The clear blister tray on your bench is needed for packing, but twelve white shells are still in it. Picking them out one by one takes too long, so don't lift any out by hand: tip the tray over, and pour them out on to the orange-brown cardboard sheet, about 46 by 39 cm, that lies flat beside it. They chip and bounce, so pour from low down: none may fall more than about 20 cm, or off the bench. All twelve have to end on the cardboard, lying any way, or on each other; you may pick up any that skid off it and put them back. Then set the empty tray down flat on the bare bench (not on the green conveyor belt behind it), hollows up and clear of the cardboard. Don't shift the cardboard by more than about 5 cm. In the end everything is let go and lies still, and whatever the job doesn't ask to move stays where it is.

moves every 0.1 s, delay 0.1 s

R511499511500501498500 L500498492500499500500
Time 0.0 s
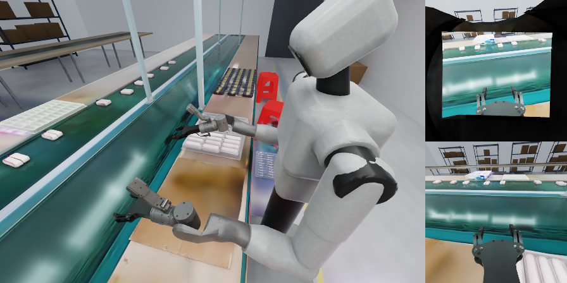C538 R448636435404527504504500600072e591631419 L421636329409526533534500594073e558633289

R521499521499502495500 L501496484500498500500
R526498527499503494500 L501495479500497500500
R526498527500502495500 L501495479500497500500
R524498525500502495500 L501495481500497500500
R525500525499503494500 L501495480500497500500e502498488
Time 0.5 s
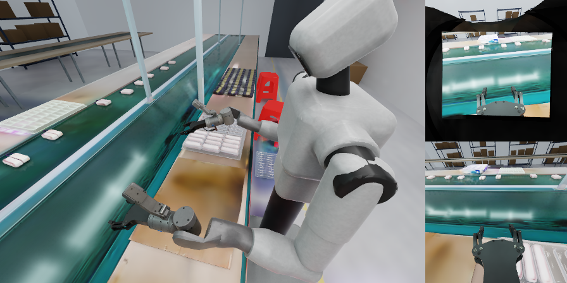C538 R458636445407536507508501600072e597630423 L421634321408525529530500595073e559633287

R525499525499503495500 L501495478500497500500e502498487
R525499526500502495500 L501495476499497500500
R525500526500502494500 L501495476499497499500
R526500527500503494500 L501494475499496499500
R525501526499503495500 L501493475500496500500
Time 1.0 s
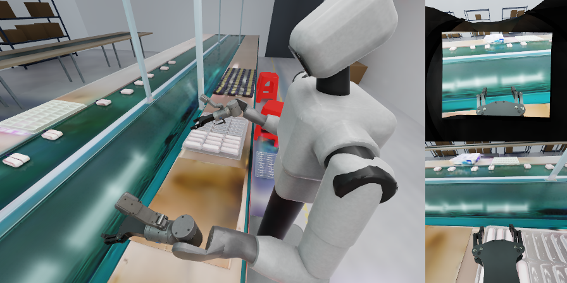C538 R471636458412546510512502599072e604627428 L422631310407526524525500597073e560633282

R525502526499502495500 L502494475500497500500
R526502526500502494500 L502494475500497500500
R526502526500503494500 L501493475500496500500
R525502526499503494500 L501494476500496500500
R526503526499502494500 L501494477500497500500
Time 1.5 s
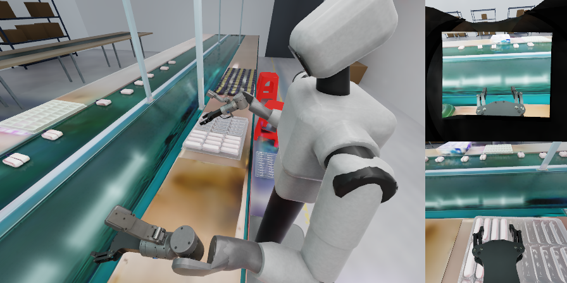C538 R484637471417555513517502599072e610624433 L422628297405526518518499598073e562632280

R525503526500502495500e516487516 L501495477500497500500
R526505527500503494500 L501494478499497500500
R527507528500503493500 L501495480499497500500
R526506526499502494500 L501495482
R526506526499503494500 L501496484500498500500
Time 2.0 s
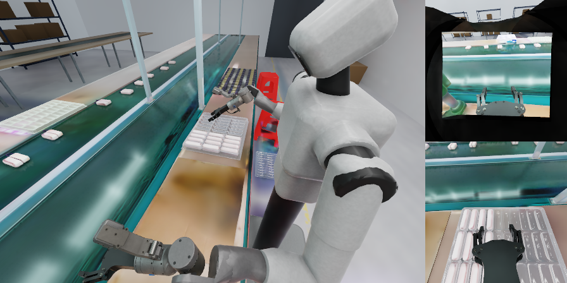C538 R497639484424563515520502598072e617618440 L422625286404526513513500599073e562631278

R526507527499503494500 L501496484500497500500
R525506525499502494500e514483514 L501496486
R526507526500503494500e515481514 L501498492
R526508525500503494500 L500500497
R522507522499502495500
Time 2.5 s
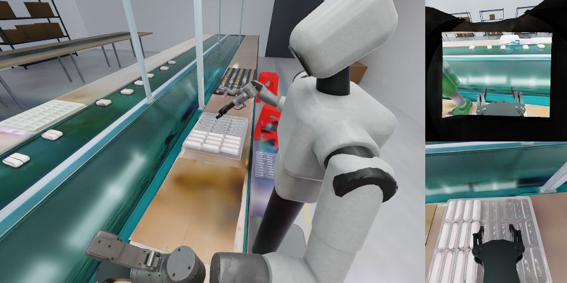C538 R510642497431570517525501597072e623611446 L423623280404526510510500599073e562631276

R516504516500501496500
R513504513500501497500
R511504511500501498500
R509503510500501498500
R507502508e505489507
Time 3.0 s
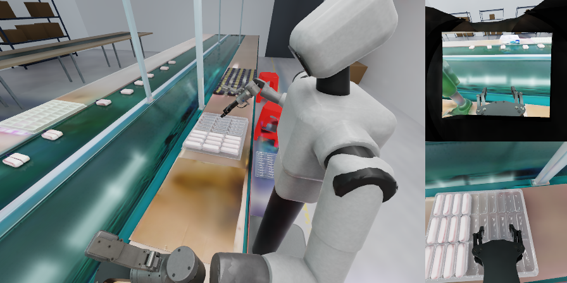C538 R517644504436574518527500596072e626606448 L423623280404526510511500599073e562631276

R506502507500501498500e506489507
R508503506
R506502505
R506502506500500499500
R505501505500501498500
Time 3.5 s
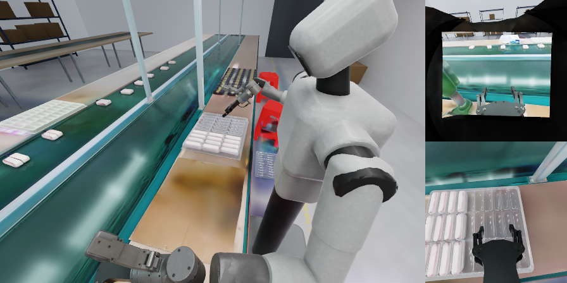C538 R520645506437576518528500596072e628603450 L423623280404526510511500599073e562631276

R503501503
Re502495503
Re502495503
hold
hold
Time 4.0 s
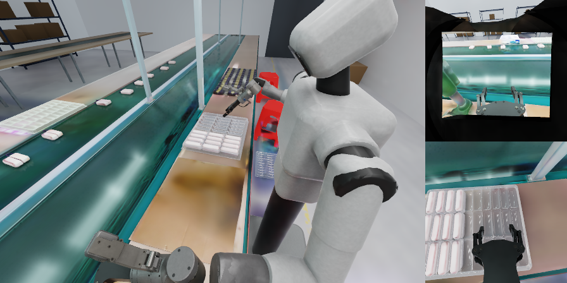C538 R521645508439577519529500596072e629601452 L423623280404526510511500599073e562631276

hold
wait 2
R501502515500499500472
R502504530499499500472
R504504526500501500482
R502505525
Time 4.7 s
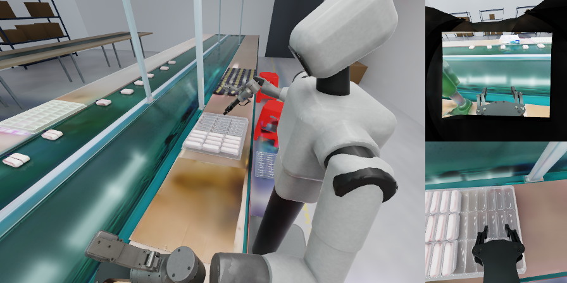C538 R522646513438577518528500596049e628598455 L423623280404526510511500599073e562631276

R502508530
R503508529
R502511527
R502515530499499500500
R502514526
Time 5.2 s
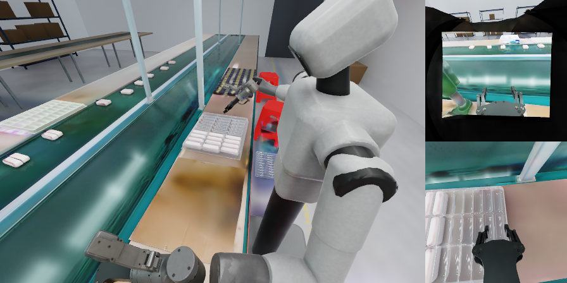C538 R523651528438576518528500596045e622595461 L423623280404526510511500599073e562631276

R502521519
R500529514
R501524509
R500519504
R498521501
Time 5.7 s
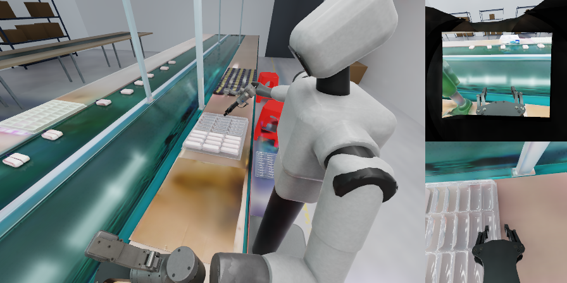C538 R524662537438577517528500596045e616594465 L423623280404526510511500599073e562631276

R499516499
R499510499
R499510501
R500508500500500500460
R499503500500500500460
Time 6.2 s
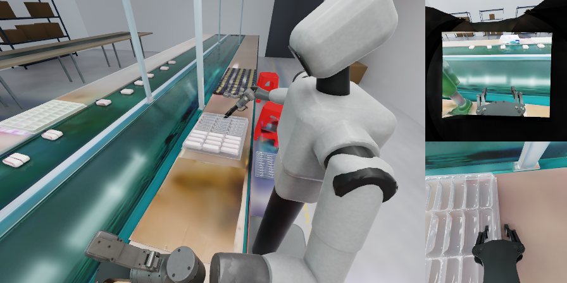C538 R524669537438577517527501596039e613596465 L423623280404526510511500599073e562631276

R499500500500500500468
R500500500500500500487
R500500499500500500489
R500500499500500500489
R499500499500500500489
R499494500
R499489500
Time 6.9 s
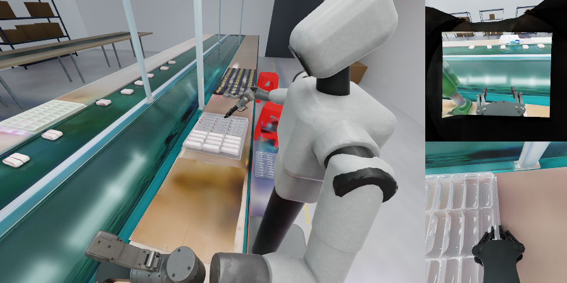C538 R524669537438577518528500596012e613596465 L423623280404526510511500599073e562631276

R498481498
R498476495
R498484497
R499494499
hold
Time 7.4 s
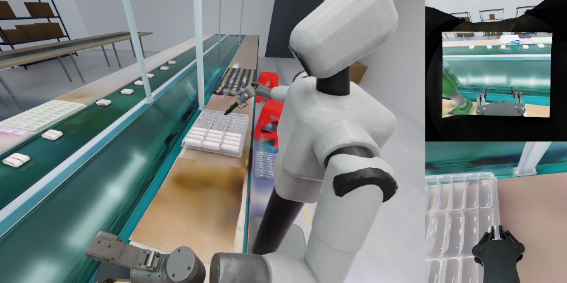C538 R524662536438577518527500596012e616595465 L423623280404526510511500599073e562631276

R498498500
R498498500
R498498500
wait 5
R490492493502497500490
R481485485504493499490
R471478477505489499490
